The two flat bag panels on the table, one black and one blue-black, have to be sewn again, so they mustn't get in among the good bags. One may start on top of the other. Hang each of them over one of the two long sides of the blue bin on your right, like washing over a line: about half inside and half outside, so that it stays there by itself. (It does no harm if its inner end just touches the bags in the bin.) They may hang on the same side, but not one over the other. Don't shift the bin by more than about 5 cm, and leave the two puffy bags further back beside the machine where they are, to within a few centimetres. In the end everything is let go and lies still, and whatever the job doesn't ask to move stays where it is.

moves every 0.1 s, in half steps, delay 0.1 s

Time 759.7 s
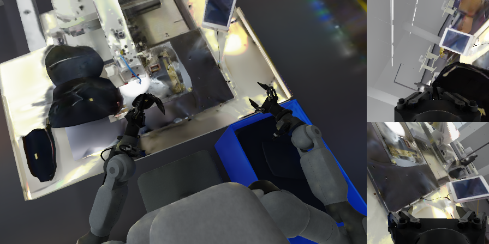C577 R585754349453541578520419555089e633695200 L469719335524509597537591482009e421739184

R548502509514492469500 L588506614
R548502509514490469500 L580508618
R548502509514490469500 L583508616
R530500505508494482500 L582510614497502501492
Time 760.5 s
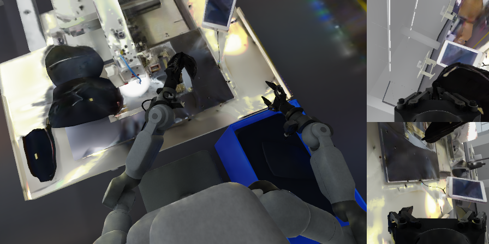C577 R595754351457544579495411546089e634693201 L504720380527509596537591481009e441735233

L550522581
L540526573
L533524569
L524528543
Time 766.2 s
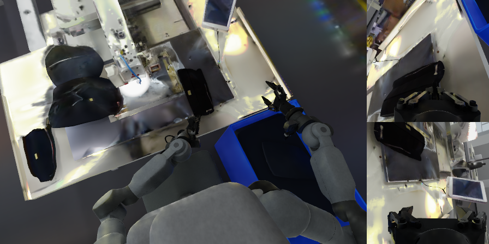C577 R596754351457544579495411546089e634693201 L525792329538558572520571432009e433741216

L514510502
L511506504496500501492
L510506503
L510506507e525508495
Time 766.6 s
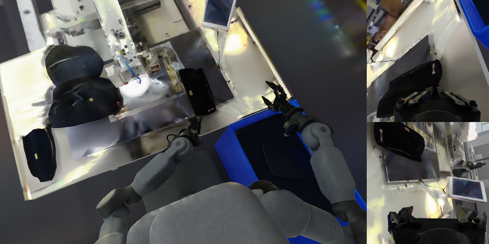C577 R596754351457544579495411546089e634693201 L528793329539560570519569430009e436742216

L509512505497500501492e528510492
L510510501
L508508502
L511508504497500501492
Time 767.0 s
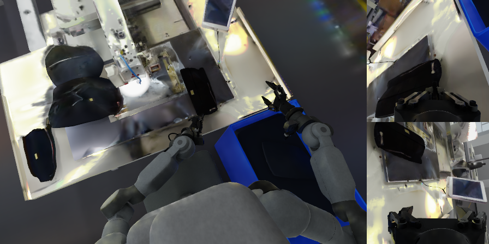C577 R596754351457544579495411546089e634693201 L529795330539561569519568429009e439743216

L514508502
L508504502e518506495
L505506504e518506495
L512510502496500499492
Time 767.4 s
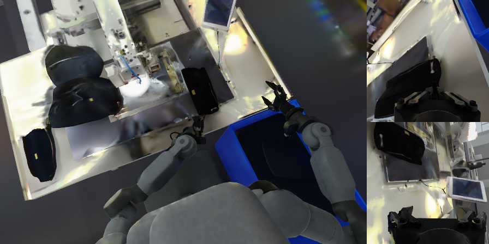C577 R596754351457544579495411546089e634693201 L531796330539561569519568429009e442743217

L512510502
L508506502
L502504501
L502502501
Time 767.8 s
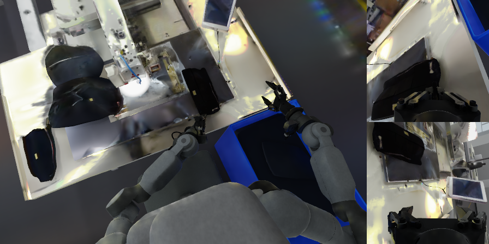C577 R596754351457544579495411546089e634693201 L533797330539562568519567428009e444744217

hold
hold
R500500500500500500460 L499486491500500500537
R500500500500500500460 L498472480500500500537
R500500500500500500466 L484460470501498504529
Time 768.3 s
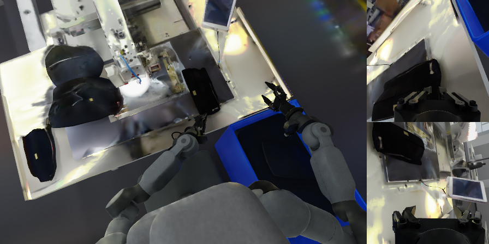C577 R596754351457544579495411546059e634693201 L533794329539562568518567428035e442744216

R500500500500500500485 L472456464502498507510
R500500500500500500494 L454448454505498512500e468502461
L438444449507498519500e464502453
L436442444507498517500
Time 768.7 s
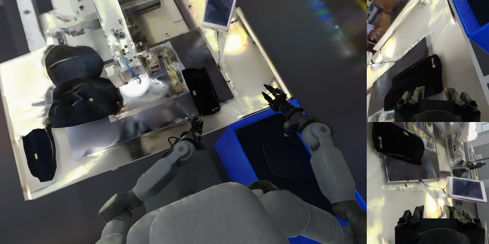C577 R596754351457544579495411546044e634693201 L523785320532564570511570430044e435743210

L431442445507498517500
L419452443503496516500e469500432
L412458445502494513500e466496428
R463514492494498498500 L395468446498490508500
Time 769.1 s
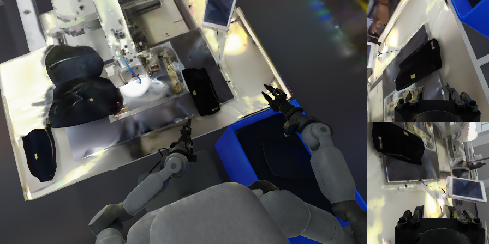C577 R596754351457544579495411546044e635692201 L505776309522565572504574432044e426742198

R426526483489496496500 L389476446492488504500
R398528476486492498500 L373484450491486503500e458478413
R398526478484492497500 L369486450491484501500e467476404
R398526478484492497500 L365490449491484503500
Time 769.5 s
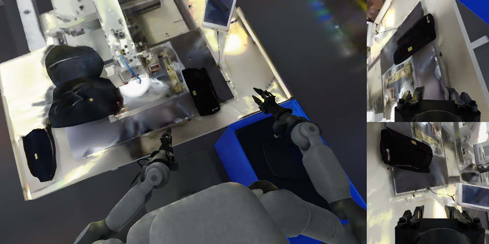C577 R581760347458553573491417555044e636692205 L480774298514571570508569428044e416736182

R395524480486490498500 L367490450491486503500
R398526478485490500500 L367490450490488505500e469456413
R398526478486492498500 L365490449490488505500e485458409
R404528480484492497500 L366492447491484503500
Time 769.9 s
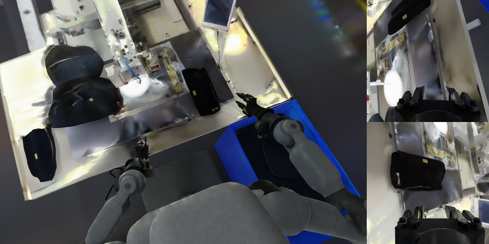C577 R562767343456562565487424563044e638693215 L453772287506576564513563424044e407727165

R406528479484490497500 L361492450490484505500
R422530482479492493500 L363492450490486505500e482442431
R429534480469492490500 L363492450491486508500e494446431
R439532487468492488500 L362494446490486505500
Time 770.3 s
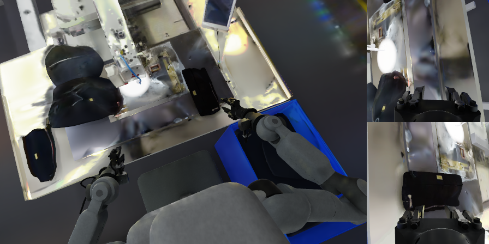C577 R547775337457574551481437576044e639693232 L425771276497581559519558421044e402714151

R448532492471494487500 L359494447490486505500
R454532494469494486500 L357496449489484507500
R454532494469494486500 L361500448489486507500e501462465
R453528502470496488500e436592564 L363506450488488505500e504472474
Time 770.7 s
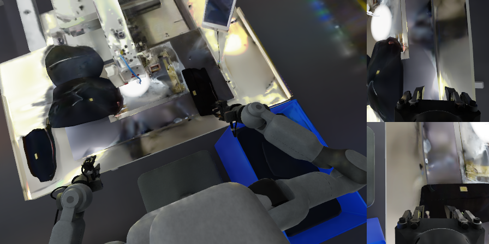C577 R539785332465589528472461588044e634698252 L398770266490584552524553419044e400703142

R446528500469496490500e407636536 L364512451487488502500
R455512505484500499500 L367520456487490500500
R462496507496502507500 L370528459486494498500
R491498501e478536483 L372534460484494497500
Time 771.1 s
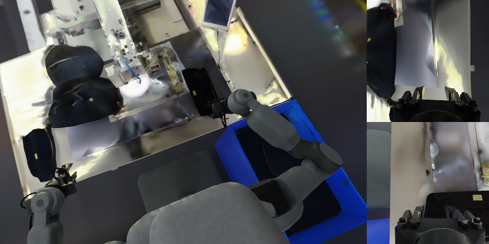C577 R533788332468594516469474592044e623713258 L372774257488589544528545415044e398699140

Re476542478 L372534462486494498500
R491500495 L379536464487494496500
R493502496 L384540463487494496500
Re480530483 L400546466492496500500
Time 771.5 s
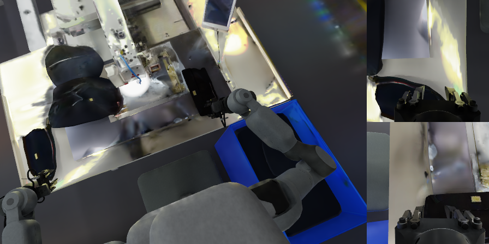C577 R532789331468593515470475592044e620717256 L348780251490593535531536412044e392695145

Re475536480 L414552467e480486523
R496500499 L431558468e485494520
L434556471
L462534480
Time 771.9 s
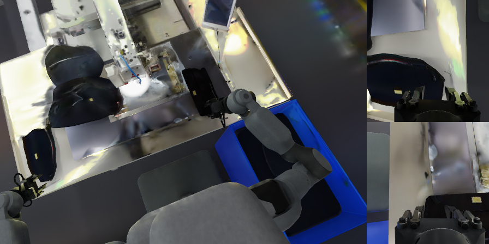C577 R532788332468593515470475592044e618720254 L333791245489593534531536412044e388693150

L487512489
hold
hold
hold
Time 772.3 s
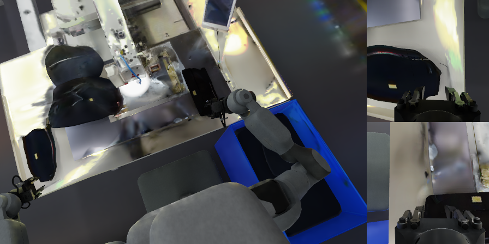C577 R532788332468594515470475592044e618721254 L332792244489594533532535412044e388693151

hold
hold
R501506498499500497500
R503512499
R500514500496500499500
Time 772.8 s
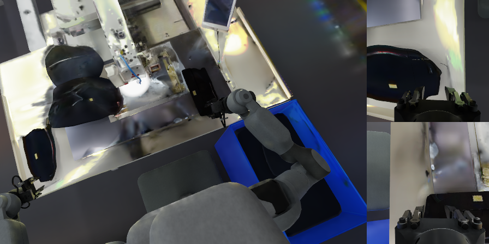C577 R533790331469594514470476592044e617721254 L332792244489594533532535412044e388693151

R499514502494500498500e482516505
R499510502e480518502
R495508503498500499500
R499510502496500499500
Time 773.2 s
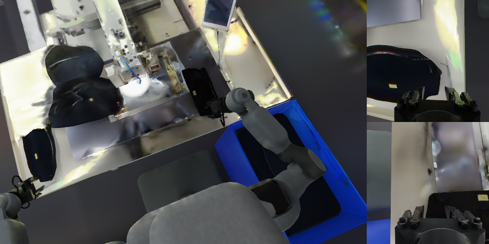C577 R534792331471595512469479593044e615723255 L332792244489594533532535412044e388693151

R497512501
R497510501496500499500
R498510499
R497504501
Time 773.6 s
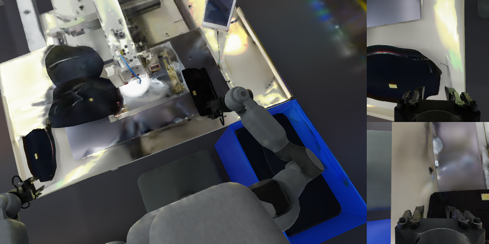C577 R534795331471595509469482593044e614724255 L332792244489594534532535412044e388693151

hold
hold
hold
R497500501502500501460
R497502503502500501460
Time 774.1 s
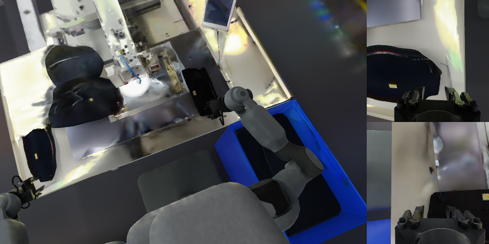C577 R534795331471595510469481593032e614724256 L332792244489594534532535412044e388693151

R498502499500500500468
R500502500500500500488
hold
hold
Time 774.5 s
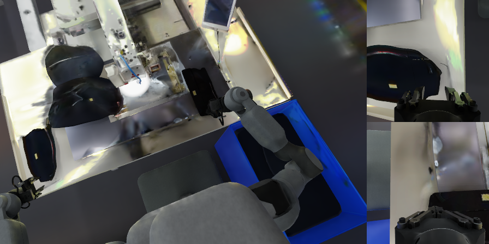C577 R533795331471595510469481593000e613724255 L332792244489594534532535412044e388693151

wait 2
R500504500
R498506499
R496508499
R500500500
R500500500
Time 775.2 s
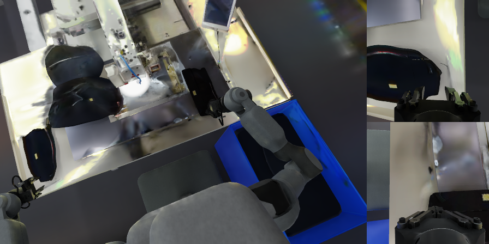C577 R533796331471595510469481593000e613725255 L332792244489594534532535412044e388693151

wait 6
R500498500506500502540
R500498500510500503540
R504502495510500503535
R503502497509500505516e501512463
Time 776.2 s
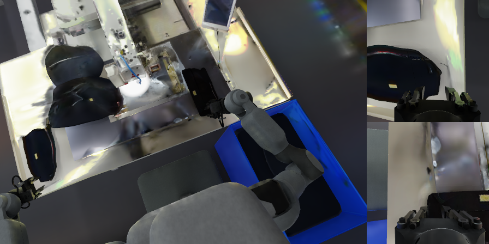C577 R533796332469594515470475592038e614725252 L332792244489594534532535412044e388693151

R503502497509500505506e497514461
R499504496507500504500
R500508494
R501512496
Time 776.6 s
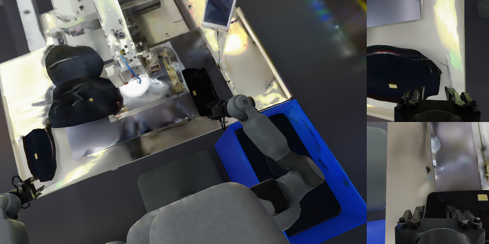C577 R533796332467592520470470590044e614726247 L332792244489594534532535412044e388693151

R501514498e488514486
R501516496e485518483
R497516495
R499516496
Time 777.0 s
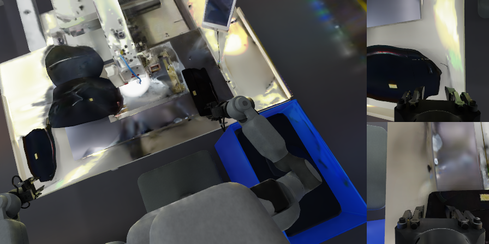C577 R533799332467592520470470590044e613728245 L332792244489594534532535412044e388693151

R501516498
R501518496
R501518496e486514485
R500500500
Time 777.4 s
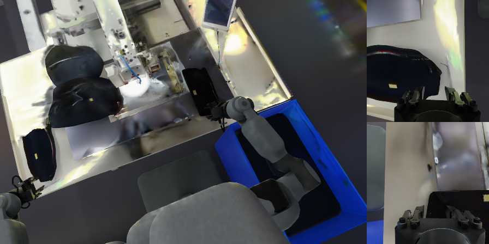C577 R533801333467592521469469590044e612729244 L332792244489594534532535412044e388693151

R500500500500500500500
hold
R501504498
R503504497
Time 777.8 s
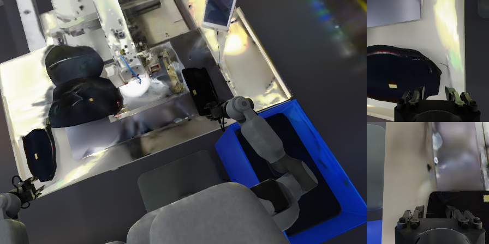C577 R533800333466592521469469590044e610730244 L332792244489594534532535412044e388693151

R503504497500500500460
R501504496500500500460
R502506494498500499467
R504508493498500499485
